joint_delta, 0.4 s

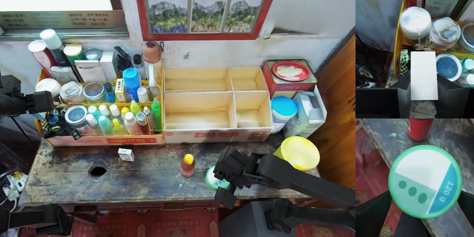R joints 58 63 46 -54 0 0, 122 -196 116, 17 28 -94, 85 -53 0, 81. L joints 9 79 93 -68 -1 -1, 329 448 303, 58 12 -80, 19 -98 -1, 15. Camera -88 -17 860, 54 -2 -84, -3 -100 1

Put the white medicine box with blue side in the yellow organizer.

R500500500500500500494 L513598647461508517494
